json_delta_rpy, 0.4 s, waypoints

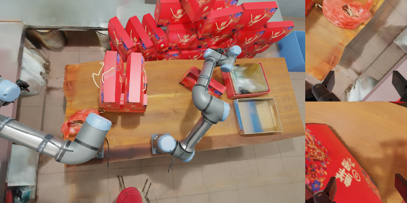R 626 -770 272, 6 3 -100, 33 -94 0, 88. L 305 568 575, 0 0 -100, -65 76 0, 88. Camera 13 -13 1515, 24 -15 -96, -6 -99 13

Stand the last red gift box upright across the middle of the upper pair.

{"right": {"position": {"x": -85.7, "y": 53.8, "z": 48.8}, "rotation": {"roll": 4.9, "pitch": -14.3, "yaw": 27.4}}, "left": {"rotation": {"roll": 0.0, "pitch": 0.0, "yaw": 0.1}}}
